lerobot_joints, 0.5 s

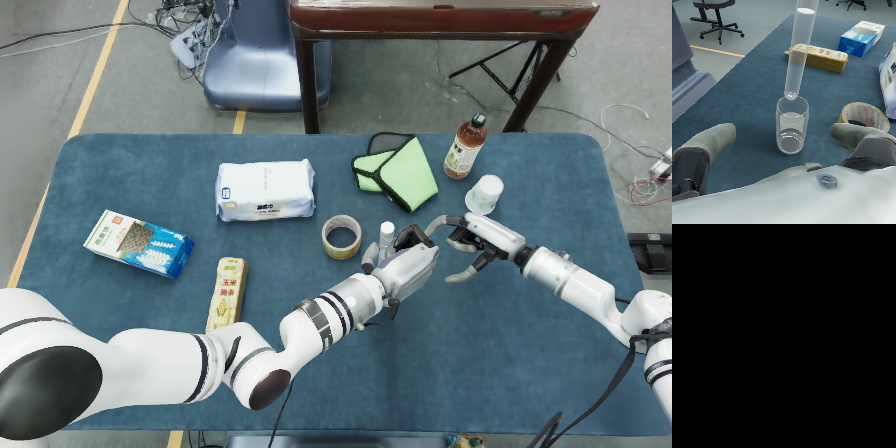R joints 28 -87 60 -46 -10 -48 -54, 448 -218 183, -32 86 -40, 94 35 1, 80, tips -6 81 139, -10 149 145, -19 82 91, -37 86 78, -52 84 64. L joints -117 -76 2 -100 13 42 102, 436 -107 272, 75 22 -62, 28 -96 0, 19, tips -30 95 114, -26 113 152, -7 82 92, 3 93 75, 22 93 73. Camera 201 -33 895, 41 1 -91, 0 -100 -1
{"right_j1.pos": 27.5, "right_j2.pos": -87.1, "right_j3.pos": 60.3, "right_j4.pos": -46.0, "right_j5.pos": -10.4, "right_j6.pos": -48.2, "right_j7.pos": -53.6, "right_grip.pos": 78, "right_thumb_x.pos": -5.5, "right_thumb_y.pos": 80.6, "right_thumb_z.pos": 139.1, "right_index_x.pos": -10.2, "right_index_y.pos": 148.9, "right_index_z.pos": 145.0, "right_middle_x.pos": -18.7, "right_middle_y.pos": 81.8, "right_middle_z.pos": 90.6, "right_ring_x.pos": -37.4, "right_ring_y.pos": 85.9, "right_ring_z.pos": 77.9, "right_little_x.pos": -51.5, "right_little_y.pos": 83.6, "right_little_z.pos": 63.8, "left_j1.pos": -116.9, "left_j2.pos": -76.0, "left_j3.pos": 1.7, "left_j4.pos": -100.4, "left_j5.pos": 13.5, "left_j6.pos": 41.7, "left_j7.pos": 102.2, "left_grip.pos": 20, "left_thumb_x.pos": -29.7, "left_thumb_y.pos": 94.9, "left_thumb_z.pos": 113.6, "left_index_x.pos": -25.6, "left_index_y.pos": 112.6, "left_index_z.pos": 151.5, "left_middle_x.pos": -7.2, "left_middle_y.pos": 82.3, "left_middle_z.pos": 92.2, "left_ring_x.pos": 2.7, "left_ring_y.pos": 93.0, "left_ring_z.pos": 75.1, "left_little_x.pos": 21.6, "left_little_y.pos": 92.7, "left_little_z.pos": 72.9}

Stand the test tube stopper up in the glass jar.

{"right_j1.pos": 27.5, "right_j2.pos": -87.1, "right_j3.pos": 60.3, "right_j4.pos": -46.0, "right_j5.pos": -10.4, "right_j6.pos": -48.2, "right_j7.pos": -53.6, "right_grip.pos": 84, "right_thumb_x.pos": -5.5, "right_thumb_y.pos": 81.1, "right_thumb_z.pos": 138.8, "right_index_x.pos": -10.2, "right_index_y.pos": 148.4, "right_index_z.pos": 145.0, "right_middle_x.pos": -18.7, "right_middle_y.pos": 81.8, "right_middle_z.pos": 90.6, "right_ring_x.pos": -37.4, "right_ring_y.pos": 85.9, "right_ring_z.pos": 77.9, "right_little_x.pos": -51.5, "right_little_y.pos": 83.6, "right_little_z.pos": 63.8, "left_j1.pos": -115.5, "left_j2.pos": -81.0, "left_j3.pos": 2.7, "left_j4.pos": -96.3, "left_j5.pos": 16.2, "left_j6.pos": 40.9, "left_j7.pos": 102.5, "left_grip.pos": 0, "left_thumb_x.pos": -29.7, "left_thumb_y.pos": 94.8, "left_thumb_z.pos": 113.7, "left_index_x.pos": -25.5, "left_index_y.pos": 112.4, "left_index_z.pos": 151.5, "left_middle_x.pos": -7.2, "left_middle_y.pos": 82.3, "left_middle_z.pos": 92.2, "left_ring_x.pos": 2.7, "left_ring_y.pos": 93.0, "left_ring_z.pos": 75.1, "left_little_x.pos": 21.6, "left_little_y.pos": 92.7, "left_little_z.pos": 72.9}
